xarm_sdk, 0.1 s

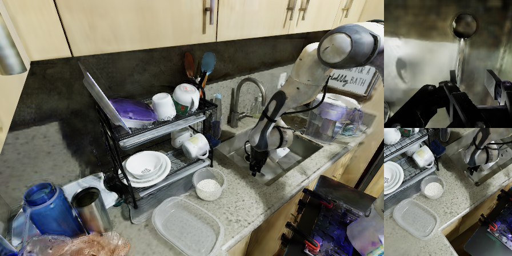R 440 -159 -57, -1 8 -100, 14 99 8, 39. Camera 212 598 659, 57 -64 -52, -75 -66 -1
arm.set_servo_cartesian([440.4, -158.7, -56.5, 175.6, -1.1, 172.2])
arm.set_gripper_position(393)

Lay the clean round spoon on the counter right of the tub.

arm.set_servo_cartesian([447.5, -160.6, -62.9, 175.1, -0.1, 172.0])
arm.set_gripper_position(397)
